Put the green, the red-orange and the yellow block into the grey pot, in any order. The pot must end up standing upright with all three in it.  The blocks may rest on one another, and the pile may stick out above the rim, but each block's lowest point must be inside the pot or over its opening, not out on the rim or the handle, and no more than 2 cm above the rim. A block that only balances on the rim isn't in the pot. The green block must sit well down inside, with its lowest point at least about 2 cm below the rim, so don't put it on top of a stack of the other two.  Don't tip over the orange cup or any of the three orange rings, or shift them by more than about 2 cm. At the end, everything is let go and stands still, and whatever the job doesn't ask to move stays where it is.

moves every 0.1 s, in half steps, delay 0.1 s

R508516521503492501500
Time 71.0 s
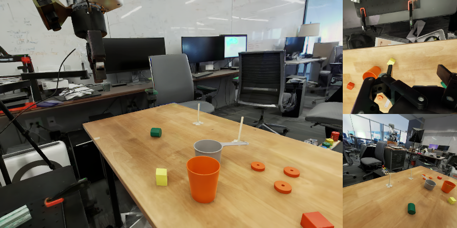C517 R452515370507598484456518588089e380416288

R517532541503482501500
R524548559504474503492
R531560569502470504492
R535564577502470504495
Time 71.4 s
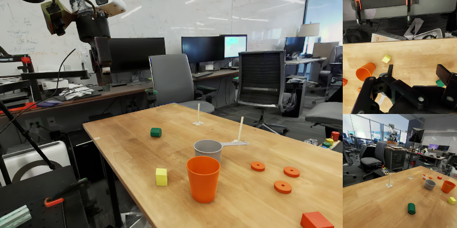C517 R454519375508599487450516585083e383415291

R530546563502476504500
R530544568503476505496
R535542572502474504500
R540548578502472504500
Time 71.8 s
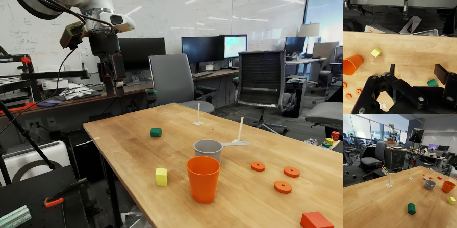C517 R457528385508599490439513578076e394412300

R533538564502478504500
R535544568500478504496
R538546570502476504500
R543552579502472504500
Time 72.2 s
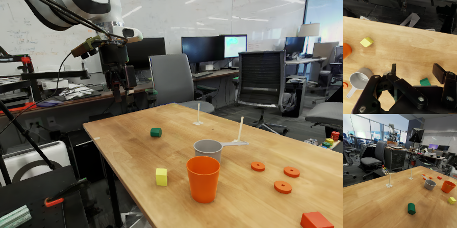C517 R461535393508599492430511571072e404411308

R536542565502478504500
R537546569503478505495
R539548572503476505495
R543552579504472505500
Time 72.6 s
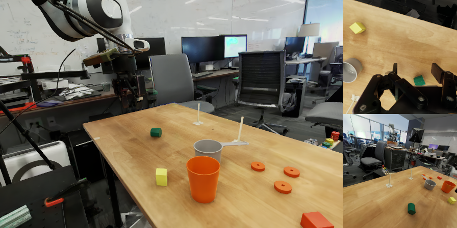C517 R464542402507600494423509563067e415413316

R536542565503478505500
R537546569503476505500
R539548572503474505500
R544554581504472505500
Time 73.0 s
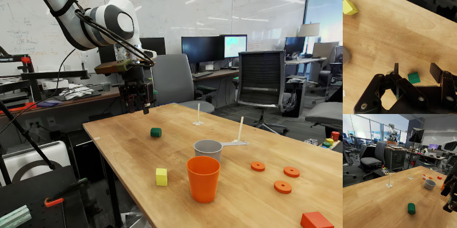C517 R467548409505600496417507555067e424416322

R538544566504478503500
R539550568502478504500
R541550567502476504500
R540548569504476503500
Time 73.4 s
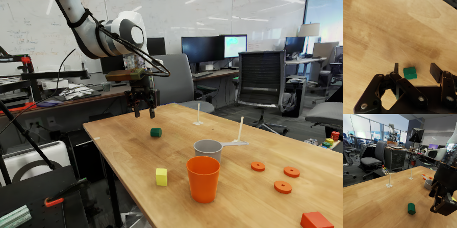C517 R471556419503600497410504544067e434422329

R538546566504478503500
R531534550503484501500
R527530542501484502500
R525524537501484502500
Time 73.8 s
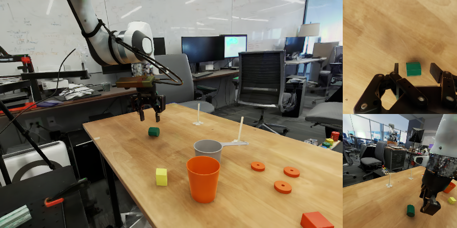C517 R474562425501600499407501537067e441428334

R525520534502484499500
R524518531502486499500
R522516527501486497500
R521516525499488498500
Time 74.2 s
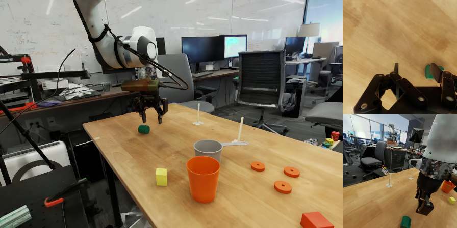C517 R475565428500600500405500531067e444431337

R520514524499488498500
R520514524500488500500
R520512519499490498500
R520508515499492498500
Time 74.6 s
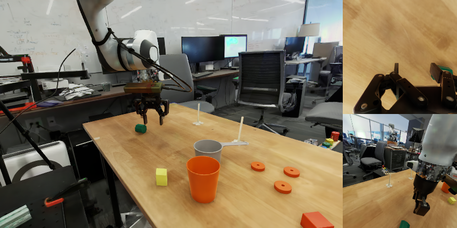C517 R476567431499600500404499527067e446434338

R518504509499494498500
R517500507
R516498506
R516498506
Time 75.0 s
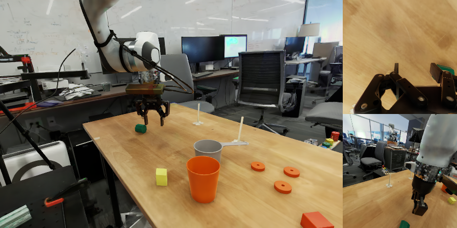C517 R476568432499600500403498526067e447435339

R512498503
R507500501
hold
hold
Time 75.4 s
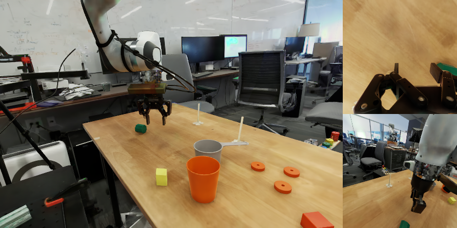C517 R478568432500600500403500525067e447435339

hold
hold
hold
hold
